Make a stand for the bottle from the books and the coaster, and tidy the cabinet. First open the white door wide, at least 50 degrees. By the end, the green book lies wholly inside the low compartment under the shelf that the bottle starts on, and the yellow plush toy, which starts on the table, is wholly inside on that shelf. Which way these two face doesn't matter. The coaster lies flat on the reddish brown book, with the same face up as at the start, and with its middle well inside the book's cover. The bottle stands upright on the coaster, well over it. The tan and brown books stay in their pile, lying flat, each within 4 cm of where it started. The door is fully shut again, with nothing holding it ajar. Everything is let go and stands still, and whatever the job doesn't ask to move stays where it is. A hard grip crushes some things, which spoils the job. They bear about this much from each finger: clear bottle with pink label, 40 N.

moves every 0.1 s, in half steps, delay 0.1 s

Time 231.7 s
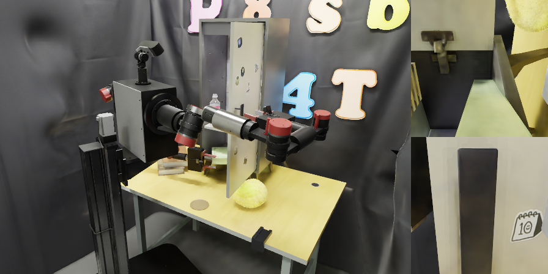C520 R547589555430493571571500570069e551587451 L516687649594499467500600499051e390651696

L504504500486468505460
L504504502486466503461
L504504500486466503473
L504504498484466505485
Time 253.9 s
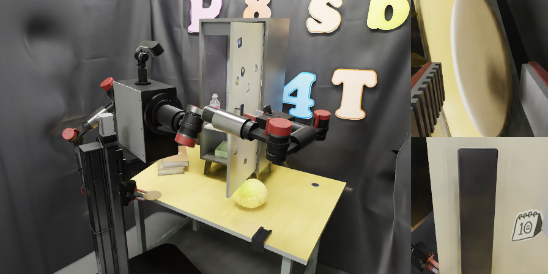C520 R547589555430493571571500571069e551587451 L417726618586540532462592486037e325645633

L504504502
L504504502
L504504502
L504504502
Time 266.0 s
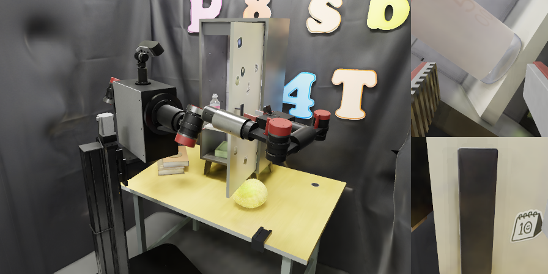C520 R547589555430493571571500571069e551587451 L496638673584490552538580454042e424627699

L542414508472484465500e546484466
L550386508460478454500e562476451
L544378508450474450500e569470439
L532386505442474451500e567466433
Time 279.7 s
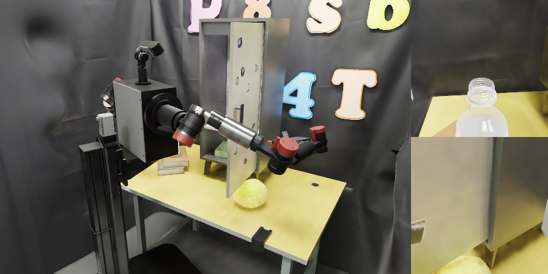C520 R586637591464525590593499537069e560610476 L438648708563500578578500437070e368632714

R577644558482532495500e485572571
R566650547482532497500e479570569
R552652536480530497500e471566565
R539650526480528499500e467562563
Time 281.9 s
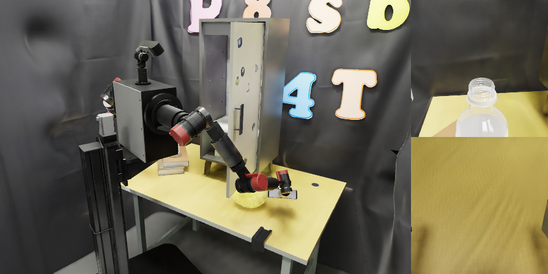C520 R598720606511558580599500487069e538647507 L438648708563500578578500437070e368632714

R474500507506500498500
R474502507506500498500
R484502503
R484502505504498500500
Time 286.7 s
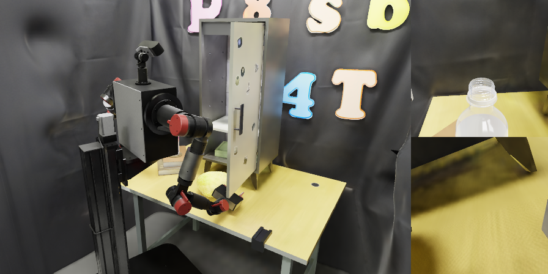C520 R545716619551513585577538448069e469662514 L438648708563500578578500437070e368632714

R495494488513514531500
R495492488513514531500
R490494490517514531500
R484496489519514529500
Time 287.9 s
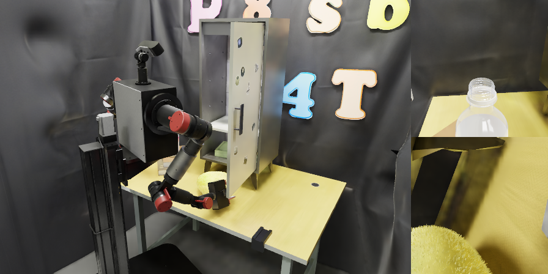C520 R537713613566520572516590460069e452656513 L438648708563500578578500437070e368632714

R490498496511510517500
R492486498513508515500
R494472500521508523500
R492464502523508525500
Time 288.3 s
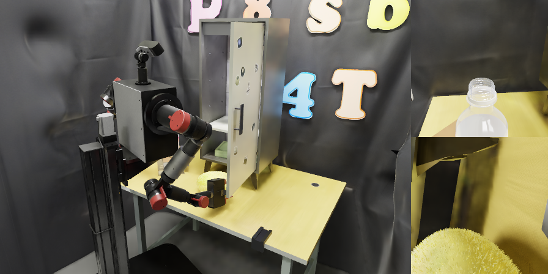C520 R535709612568522570496596474069e448654512 L438648708563500578578500437070e368632714

R494462502523508525500
R496478502513504515500
R498496500
hold
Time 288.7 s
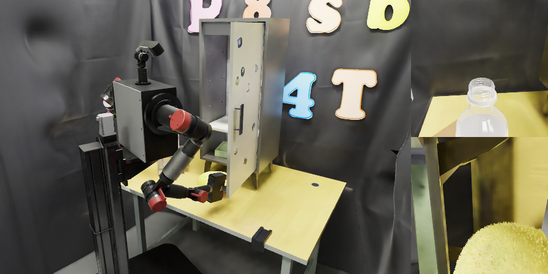C520 R534704613568522570485598484069e446653509 L438648708563500578578500437070e368632714

hold
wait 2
L506506496500502502500e504502498
L523522487503506512500e516508497
L545546474507510526500e534514494
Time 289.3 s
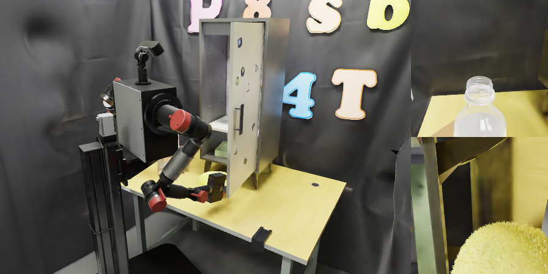C520 R534704613568522570485598484069e446653509 L439649708564501577577502436070e370632714

L566566459510516537500e551520490
L583582446514522545500e565520485
L593596436520526551500e577520482
L598602426521530555500e585518476
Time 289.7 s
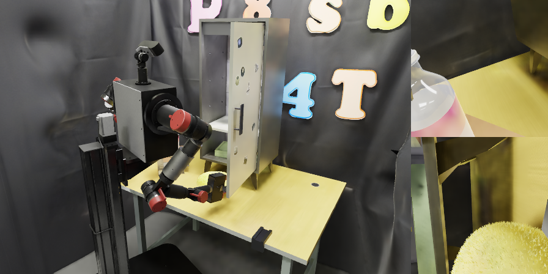C520 R534704613568522570485597484069e446653509 L454665698572514568563530428070e381636711

L596606416523534559500e591514472
L592606410523538559500e596508466
L586600408525538557500e596504460
L578592410526538553500e594500454
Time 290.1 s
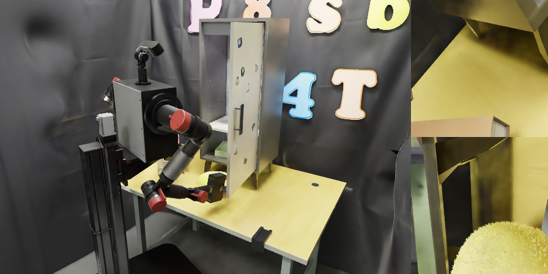C520 R534704613568522570485597484069e446653509 L473688680576536553521564426070e400638705

L568582409522538549500e590494454
L558572415522536545500e582490454
L548560422518532539500e572488453
L539546432515528533500e562486459
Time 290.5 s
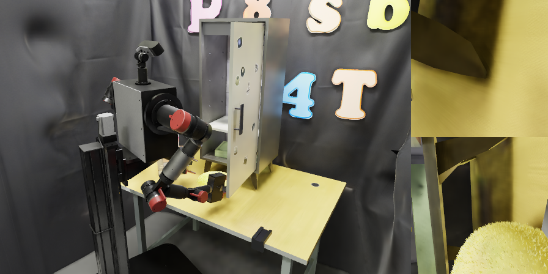C520 R534704613568522570485597484069e446653509 L487705662573555541476576439070e417637695

L529534443513524527500e548486464
L520524457507518518500e535490474
L511514474504510510500e519492485
L504504492e508498494
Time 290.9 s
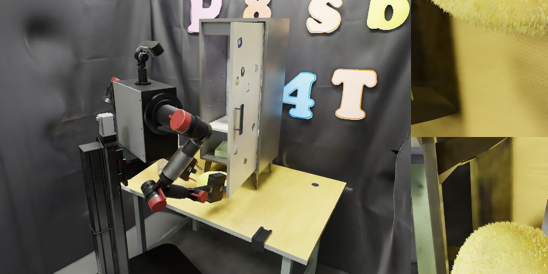C520 R534704613568522570485597484069e446653509 L492712651568565534455574451070e427635689

hold
hold
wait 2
R496510502 L502500494
R490520504 L507500488
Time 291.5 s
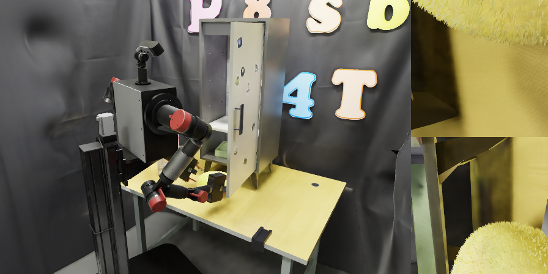C520 R533705613568523570485597483069e446653510 L492712650568565534453574452070e428635687

R490522504 L507500488
R490520504 L506500490
R492518504 L504500490
R492514504 L504500490
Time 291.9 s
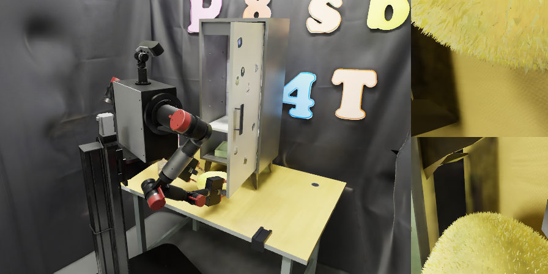C520 R531710613568523570484597483069e446653512 L494712648568565534453574452070e429635686

R494512504 L504500490
R494512504 L504500492
R494512504 L504500494
R494510502 L504500494
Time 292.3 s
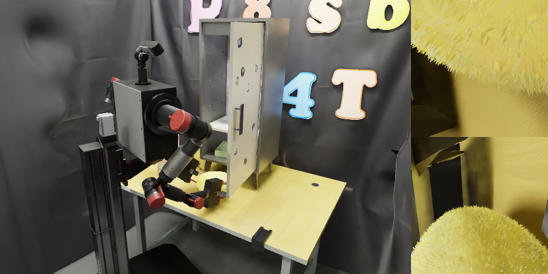C520 R530713614568523570484597483069e446653514 L495712647568565534453574452070e429635684

R498506502 L502500496
R498502504 L502500494
R494500506 L506500494
R494500506 L506500494
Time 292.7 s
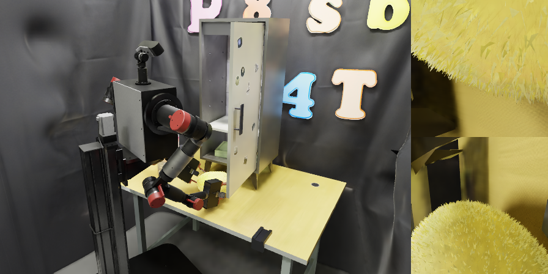C520 R529714614568523570484597483069e446652515 L496712646568565534453574452070e430635683

R496500506 L506500494
R496500506 L504500494
R496500506 L504500494
R496500504 L504500496
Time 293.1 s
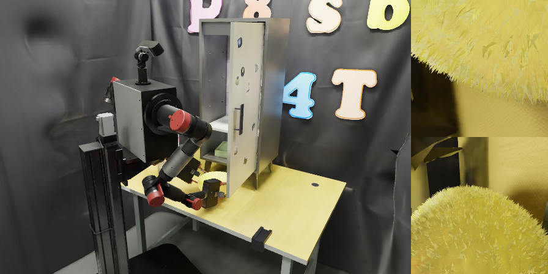C520 R527714615568523570484597483069e446652516 L497712645568565534453574452070e431635682

R496498502 L504500496
R496498504 L502500496
R498500504 L504500496
R498500504 L504500496
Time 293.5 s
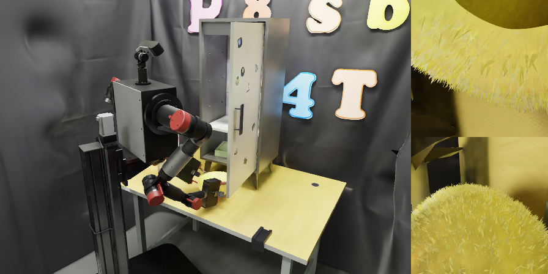C520 R527714616568523570484597483069e446651517 L497712644567565534453574452070e431635681

R496500504 L504500496
R496500504 L502500494
R496500504 L504498496
R496500504 L504498496
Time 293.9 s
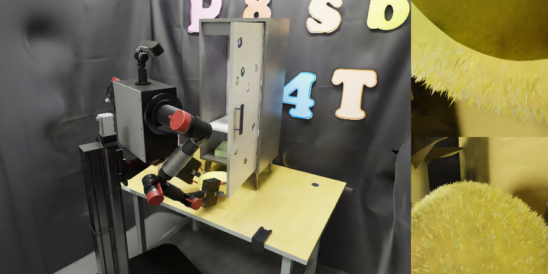C520 R527713616568522569485597484069e445651518 L497713644567565535452574453070e432635680

R496500504 L504500494
R496500506 L504500494
R496500504 L504500494
R498498502 L502500496
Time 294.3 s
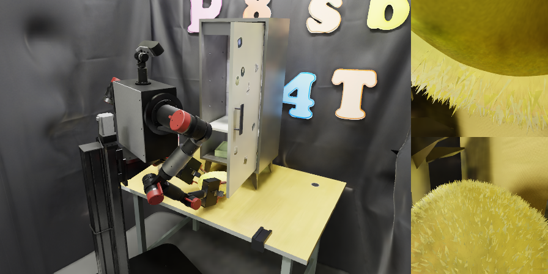C520 R527713617569522569485598484069e445651519 L498713644567566535452574453070e432636680

L502498496
R498500502 L502498496
R496502502
R496500502
R498500502
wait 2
R496500504 L504498496
R494500506 L506498494
R496500504 L504498494
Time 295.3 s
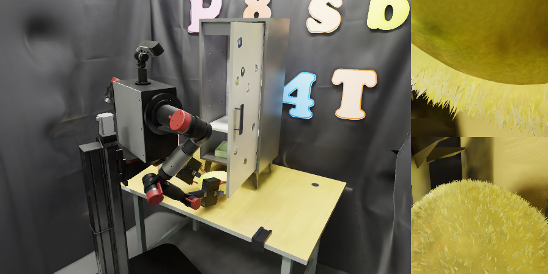C520 R527713617569522569486598484069e445651519 L498713644566566536451574454070e432635679

R498500504 L502498496
R504468504500496500500 L506468494496496498500
R510436504500492500500 L510436490496492498500
R520428505502486500500 L519426487498486496500
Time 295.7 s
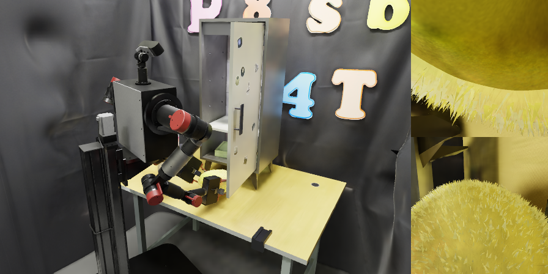C520 R528708617568522570486598483069e446652515 L498709643566566537452574453070e433634679

R530432505502482500500 L523428483498480496500
R530430509500484500500 L523426485496482498500
R524428511500486500500 L522426491496486498500
R517424517500490500500 L520424501496492498500
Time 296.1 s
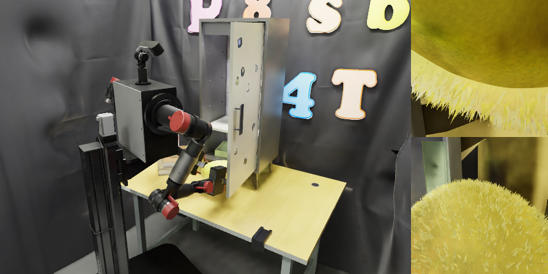C520 R534694619560523577487597481069e457659500 L502694642561566544458574448070e438630675

R511424521 L518424509496496496500
R505456512 L512454507
R498488504 L506486500
R496500502 L504498498
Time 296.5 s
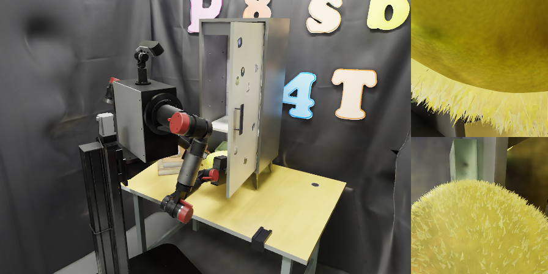C520 R537682621558522579488597481069e467662496 L504683643560566545459574447070e441626676

R496500502 L504496498
R496500502 L504496496
R496500502 L504498496
R496500502 L502498498
R496500502 L502496498
R496468510 L512464501
R495436520 L518434503
R497422516 L516420505
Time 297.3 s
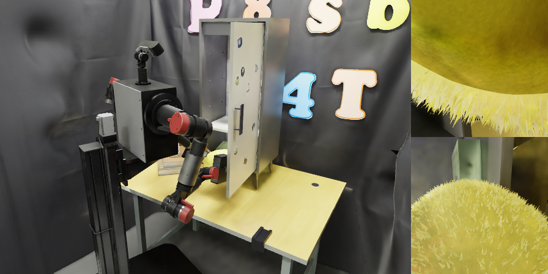C520 R537678622558523578488597481069e468663497 L504679644560566546458574448070e442624676

R498422510 L510420500
R496424506 L508420498496496496500
R494424504 L506420496496498496500
R494422504 L506418494496498496500
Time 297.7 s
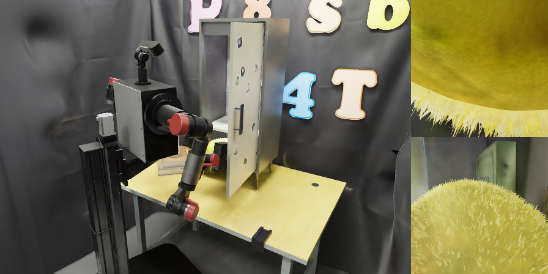C520 R538662623558522578488597481069e472663500 L505663645559566546457574448070e445617677

R494422504 L506418496496498496500
R494422504 L506420496494498494500
R494422506 L506420496494498494500
R495424516 L508420506496496496500
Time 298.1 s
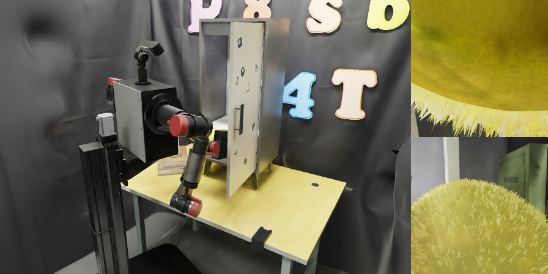C520 R538645623559522578489598481069e475663506 L506646645560566546457574449070e448610678

R499426524 L511424515496498496500
R502434538 L517432529494498494500
R506440550 L518438543494498494500
R507444556 L520442549494498496500
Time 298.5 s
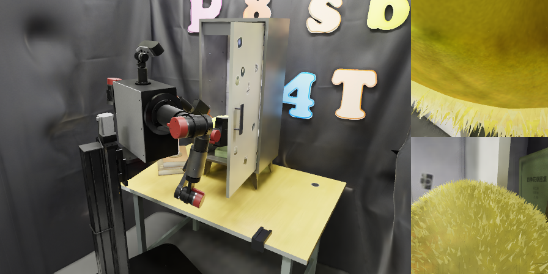C520 R540629630559522578489598481069e478661522 L508630651560566546457575449070e449601681

R509446556502500502500 L522444551494498496500
R502468534 L515466527494498494500
R493490512 L508488504494496494500
R492500504 L504496496496496496500
